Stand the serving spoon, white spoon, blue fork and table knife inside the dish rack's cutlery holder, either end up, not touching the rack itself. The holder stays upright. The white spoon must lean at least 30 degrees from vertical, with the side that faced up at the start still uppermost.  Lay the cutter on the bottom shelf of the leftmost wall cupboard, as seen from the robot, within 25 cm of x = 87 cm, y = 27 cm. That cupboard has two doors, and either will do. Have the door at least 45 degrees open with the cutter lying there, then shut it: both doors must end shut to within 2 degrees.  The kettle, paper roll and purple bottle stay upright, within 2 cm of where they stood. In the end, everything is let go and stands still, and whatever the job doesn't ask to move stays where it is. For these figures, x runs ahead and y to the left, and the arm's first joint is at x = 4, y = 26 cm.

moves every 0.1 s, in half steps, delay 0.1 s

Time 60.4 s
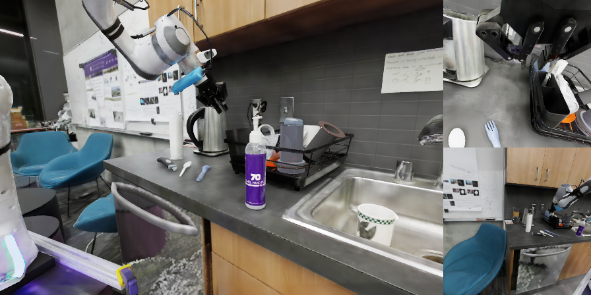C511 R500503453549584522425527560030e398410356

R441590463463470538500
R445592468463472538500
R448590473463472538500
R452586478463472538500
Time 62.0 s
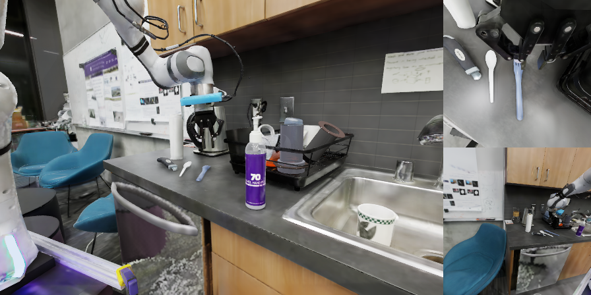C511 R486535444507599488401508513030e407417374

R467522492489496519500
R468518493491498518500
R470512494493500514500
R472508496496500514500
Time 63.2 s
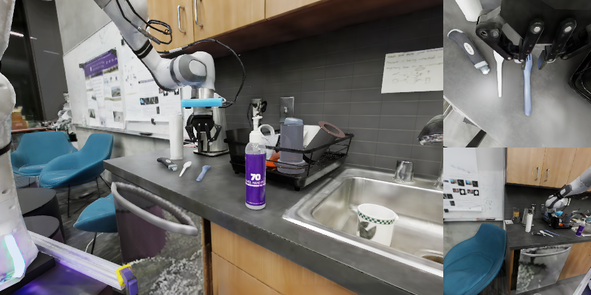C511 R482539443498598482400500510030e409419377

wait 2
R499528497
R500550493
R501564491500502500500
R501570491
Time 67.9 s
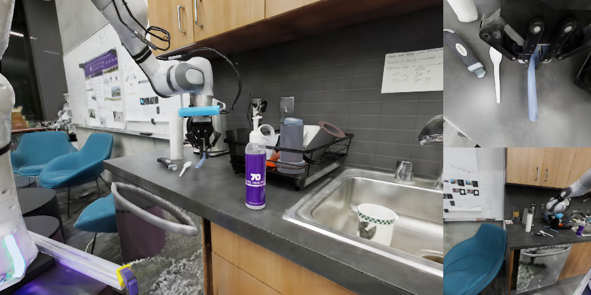C511 R482542444502600491402504517014e408418375

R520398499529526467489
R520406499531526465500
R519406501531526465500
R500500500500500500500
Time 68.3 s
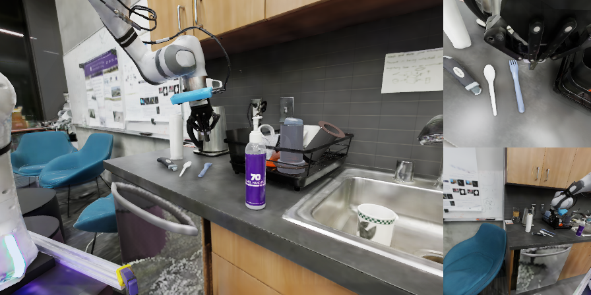C511 R486527445517598505406515531000e402412364

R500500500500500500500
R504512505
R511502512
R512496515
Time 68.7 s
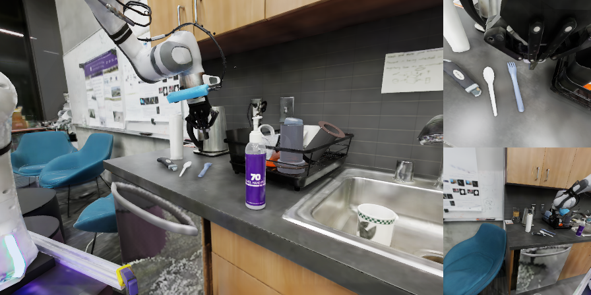C511 R485526443518598507407515534000e400411360

R512496515
R512496515
R511510534491494503514
R510524550481488511513
R510536564472484517521
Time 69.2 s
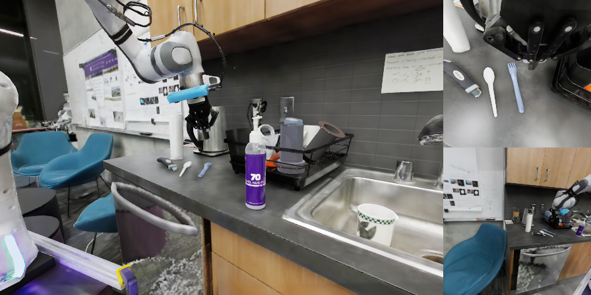C511 R485526444518598506407515532007e401412362

R512544575467482521512
R515546578467482521521
R516544573469484520513
R515538563474486517511
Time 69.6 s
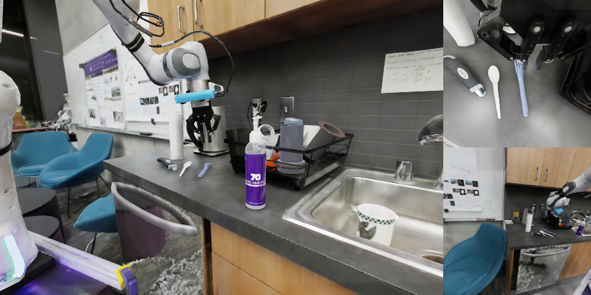C511 R484532452509599493403510524028e405417374

R515524546482490512500
R512518539485492512509
R509512533486492510508
R509508530488492511506
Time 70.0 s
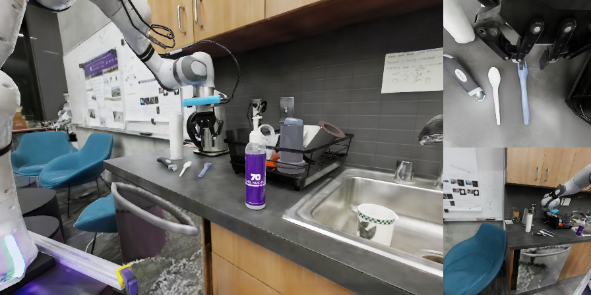C511 R485537457504599485402507518041e409423384

R507508529489492509500
R505510528489494509500
R505510528489494509500
R505510528489494509500
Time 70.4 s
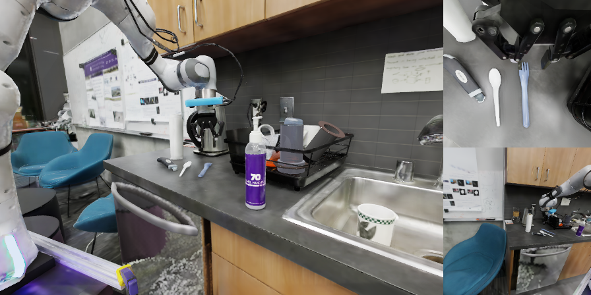C511 R485538460502598480401505515043e411427389

R506506523492496509500
R508504517496498507500
R507500512497498505500
R506498509497498505500
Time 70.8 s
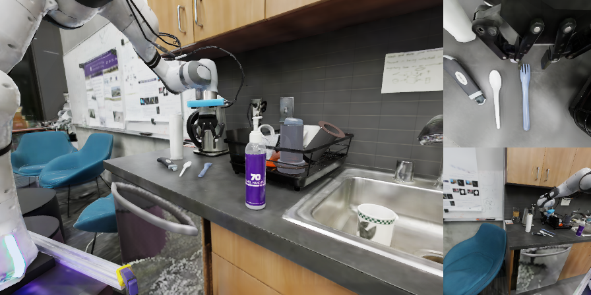C511 R485539462500597477401503514043e413430392

R506496506498498506500
R504496505
R504498505
R504500505
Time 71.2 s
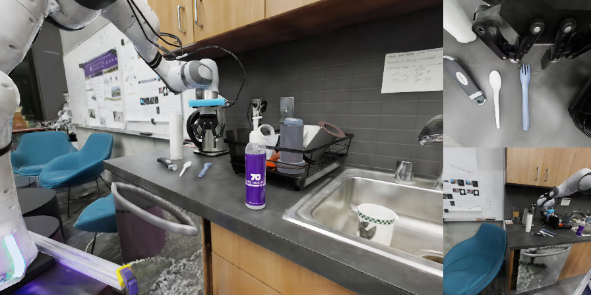C511 R486539463499597476401502513043e413431393

R502502504
hold
hold
hold
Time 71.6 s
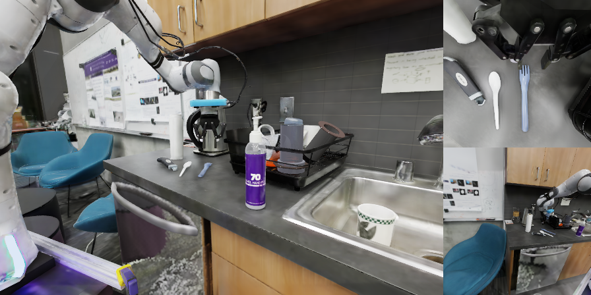C511 R486539463498597476401501513043e414432393

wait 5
R494522487
R491544477
R491546477
R493556478
R495554482
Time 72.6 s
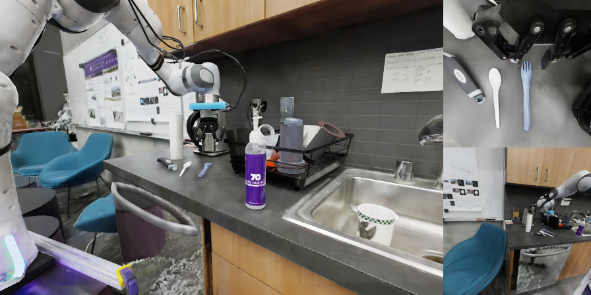C511 R485543461497597475401500513043e414432394

R497544486
R498540489
R499536490
R498534492
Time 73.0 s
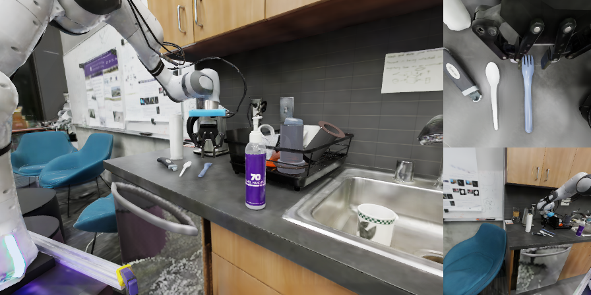C511 R485549459497597475401500513043e415433394

R500528493
R499526494
R499524494
R499526494
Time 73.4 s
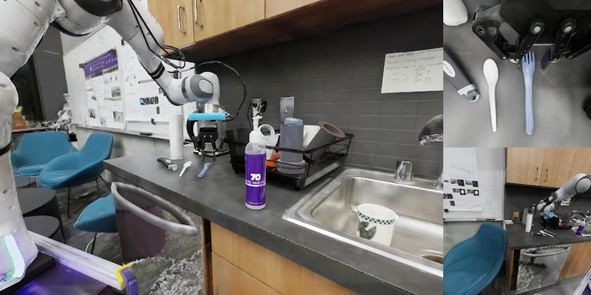C511 R485552459497597475401500513043e415434395

R500528493
R500528493
R499522494
R499516497
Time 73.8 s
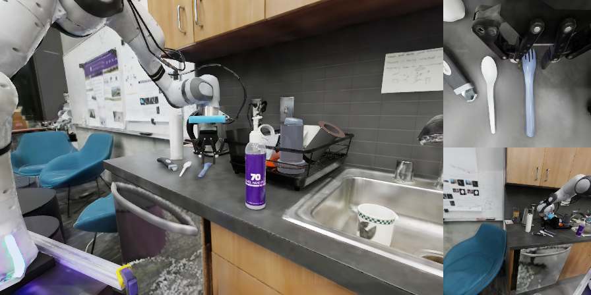C511 R485554458497597475401500513043e416434395

R498510499
R498508499
R498508499
R498508499
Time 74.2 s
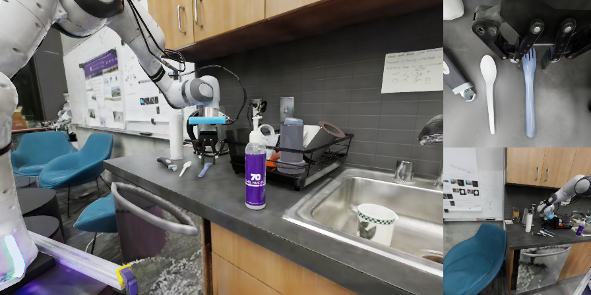C511 R485555458497597475401500513043e416434395

R498506496
R498504496
R497500498
R497500498
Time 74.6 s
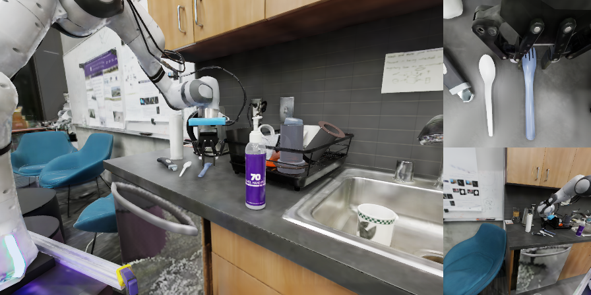C511 R485556458498597476401501513043e416434395

R497500498
R497500498
R497500498
R497500498
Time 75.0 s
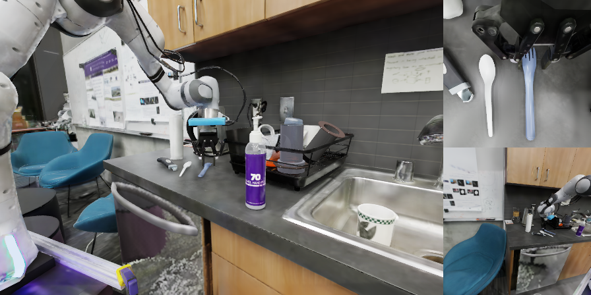C511 R485556458498597477401501513043e416434395

R497500498
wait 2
R498500499499502502460
R498500499499502502460
R499502497497502501460
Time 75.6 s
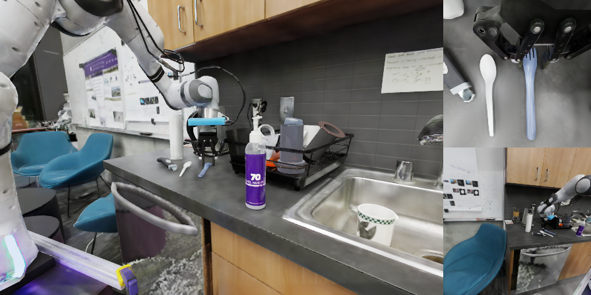C511 R484556458498597477401501513035e415434395

R505502496497502501470
R505502496497502501473
R505502496497502501473
R505502496497502501473
R505502496
R504502498
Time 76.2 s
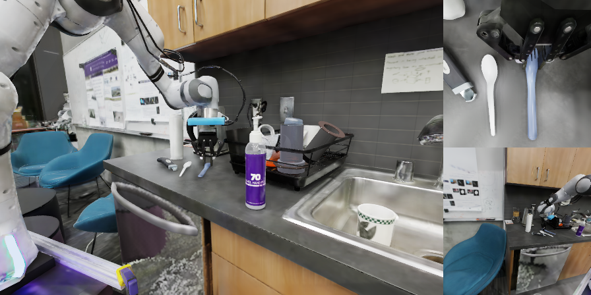C511 R484556458497597477401500513027e415433395

R504502501
R504504501
R506456502502502497490
R508408503506504492490
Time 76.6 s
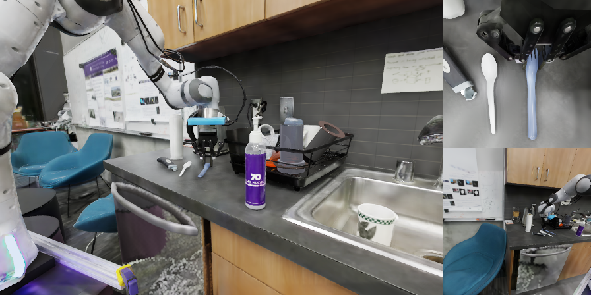C511 R484556457497597476401500513027e415433394

R514374504517512482490
R517350504525520473490
R514350497532524466490
R510364492537524462490
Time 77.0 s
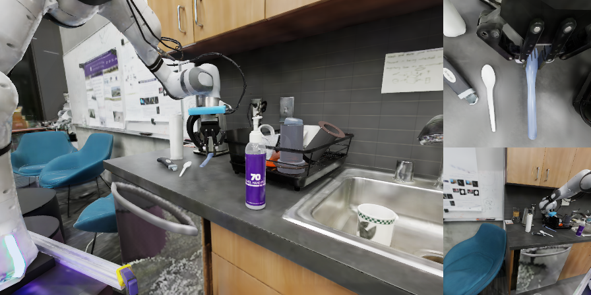C511 R489543459502598482402505521027e413428389

R503378488537524462490
R500388486539524463490
R497390486539524463490
R498390489540524462490
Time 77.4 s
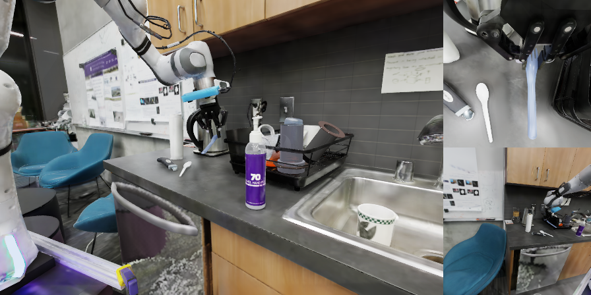C511 R493526458518598497408518536027e406419377

R496388488540524462490
R495388489541524465490
R494388491542524466490
R494388494542522466490
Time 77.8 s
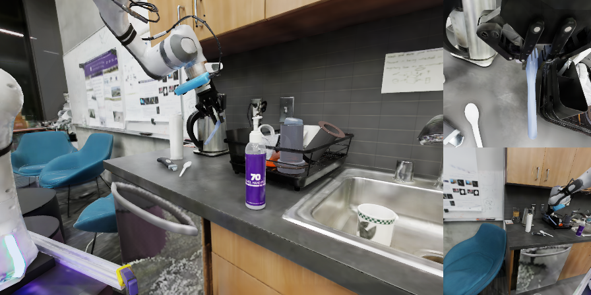C511 R498511457537592509419527552027e401413366

R494388494542522466490
R493390496542522466490
R499394494544522467490
R504398493544520467490
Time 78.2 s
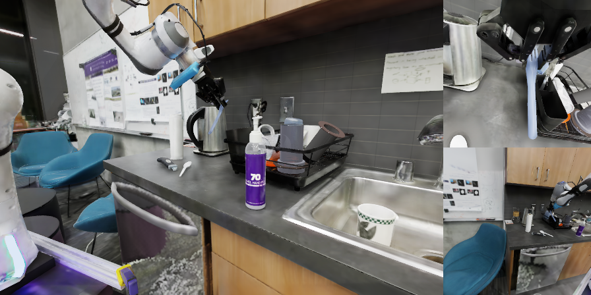C511 R501496456556581518433530568027e398410356

R512410493542520466490
R517420492542520466490
R523436494540518469490
R524450497538514472490
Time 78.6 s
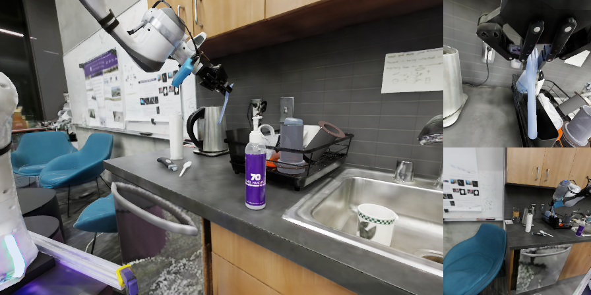C511 R507484454572565523450528582027e396409351

R521460502530510477490
R519466508525506481490
R514474514520504485490
R513480516518502488490
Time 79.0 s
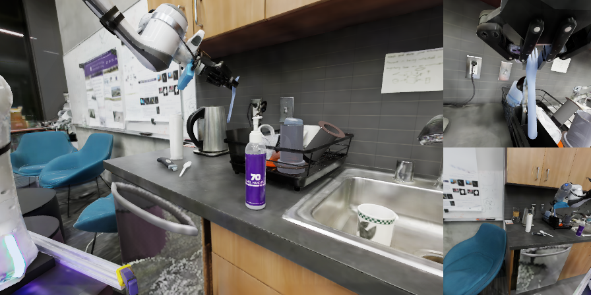C511 R513480451582553523461521589027e396409351

R512486518515500488490
R509488518512500489490
R509488518509500489490
R508488517508500491490
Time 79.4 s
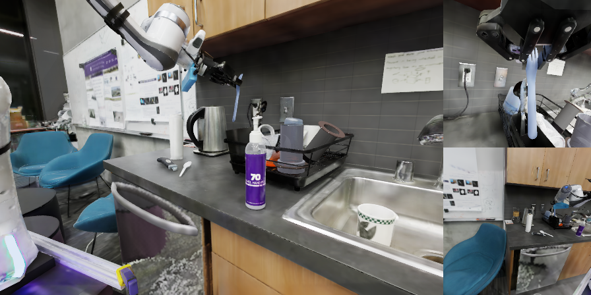C511 R516479450585547523465517592027e396409352

R507490519508498491490
R501490520506496494490
R495492518505494496490
R492492519502494497490
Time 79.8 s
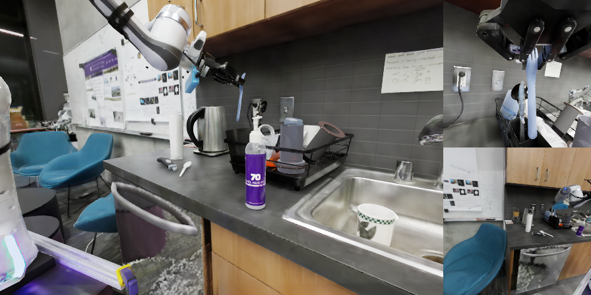C511 R519478450587544523468515594027e397410353

R489492519502494497490
R488494518501492498490
R487494520501492498490
R489496517501494498490
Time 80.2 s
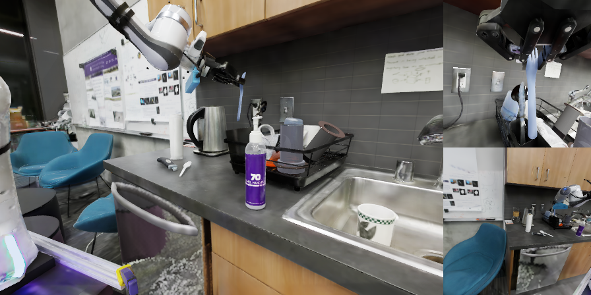C511 R519478450587543523468515593027e397410353

R492498512
R496500507
hold
hold
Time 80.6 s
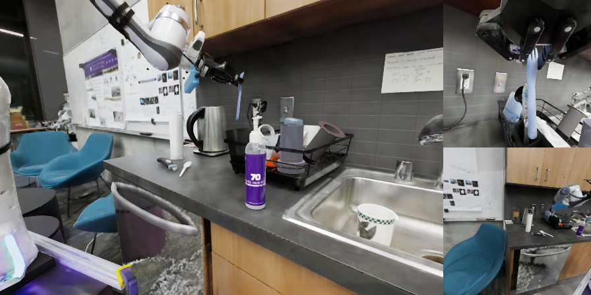C511 R518477452587542525466515593027e397410353

hold
hold
hold
hold
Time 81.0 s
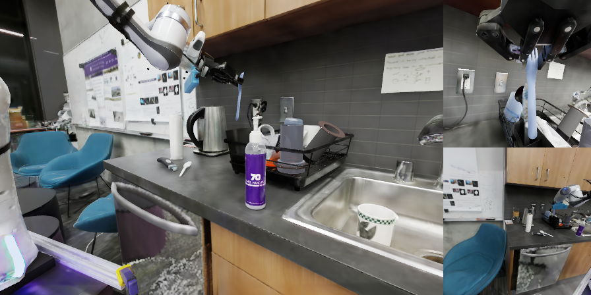C511 R518477452587542525466515593027e397410354

R528506509
R554512520
R571516523
R573542520
R568564514
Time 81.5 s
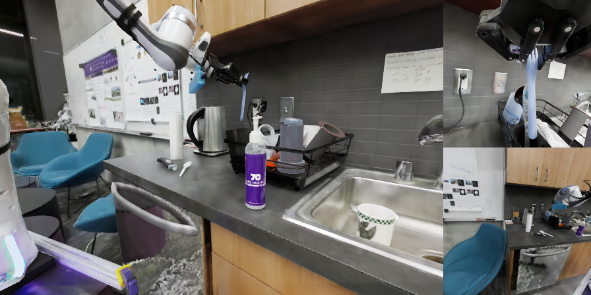C511 R523478454587542525466515593027e400411357

R548560511
R531566501
R518560495
R511558491
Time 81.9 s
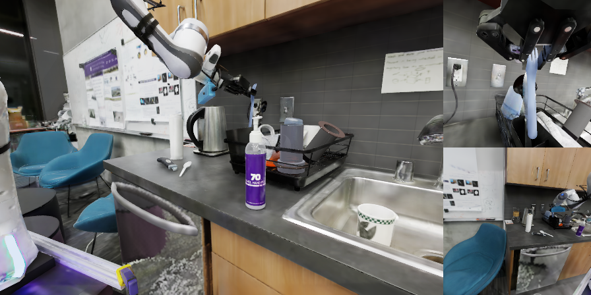C511 R529487454587542525466515593027e406413364

R508538491
R506532492
R504528491
R504526491
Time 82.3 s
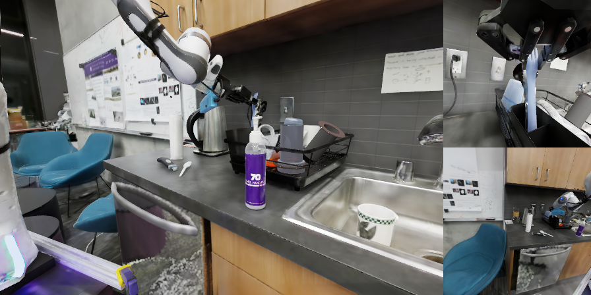C511 R530496453587542525465515593027e408415367

R502524489
R502522489
R501518491
R501518491
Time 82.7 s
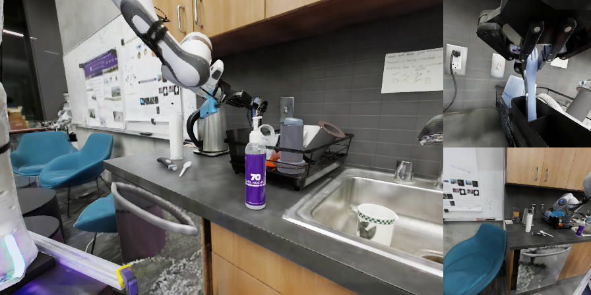C511 R531500453587543526465515593027e409416368

R502516489
R501514488
R501508491
R501504491
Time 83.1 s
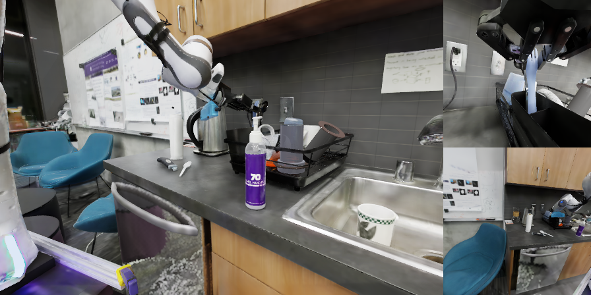C511 R531503452586543526465515592027e410416369

R500500493
R500498493
R500496493
R500496493
R500496493
R500496493
